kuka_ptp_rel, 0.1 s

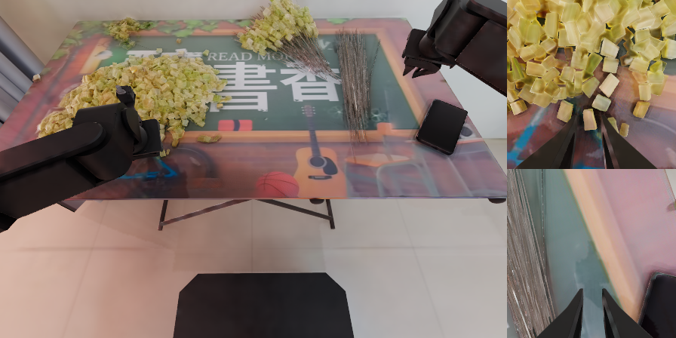R joints -63 40 65 -69 -70 -48 68, 705 -366 72, 32 -14 -94, -39 -92 0, 19. L joints 42 -48 -68 115 60 73 -64, 518 264 16, 37 7 -93, 21 -98 1, 25. Torso joints 120. Base. Camera 220 25 441, 50 0 -87, -1 -100 -1

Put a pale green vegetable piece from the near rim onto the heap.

R: GRIP(20.0)
L: PTP_REL {A1 0.00, A2 0.03, A3 0.03, A4 -0.07, A5 0.00, A6 -0.01, A7 0.02}
L: GRIP(25.1)
